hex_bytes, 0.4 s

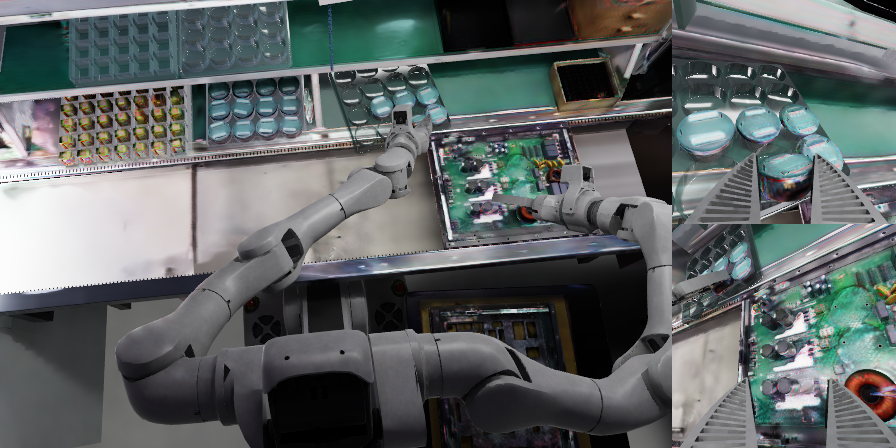R 406 1169 452, -43 80 42, 88 47 2, 81. L 191 1204 698, 26 61 75, 95 -28 -11, 59. Camera 1252, -2 95 32, 100 2 0

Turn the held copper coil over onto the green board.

8037E380081A7FD81051B82380C7E28087FB80A915
